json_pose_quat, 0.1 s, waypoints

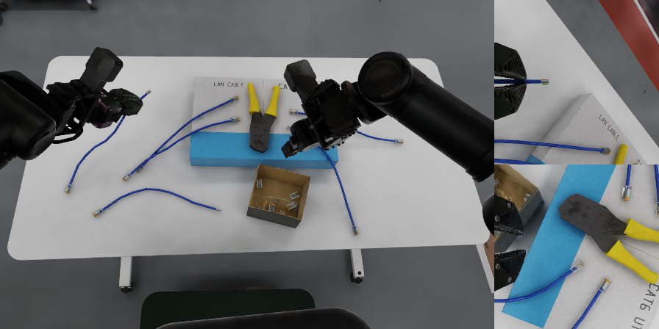R 489 -151 117, 16 7 -98, 39 -92 0, 20. L 619 232 125, 58 -34 -74, -65 -74 -17, 4. Camera 131 20 862, 40 -7 -92, -2 -100 6
{"right": {"position": [0.489, -0.151, 0.117], "rotation": [0.019, -0.976, -0.199, -0.088], "gripper": 0.020}, "left": {"position": [0.619, 0.232, 0.125], "rotation": [0.050, 0.862, -0.356, 0.358], "gripper": 0.004}}

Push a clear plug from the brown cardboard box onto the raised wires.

{"right": {"position": [0.478, -0.141, 0.112], "rotation": [0.017, -0.986, -0.155, -0.056]}, "left": {"position": [0.617, 0.197, 0.140], "rotation": [0.033, 0.838, -0.396, 0.374], "gripper": 0.000}}
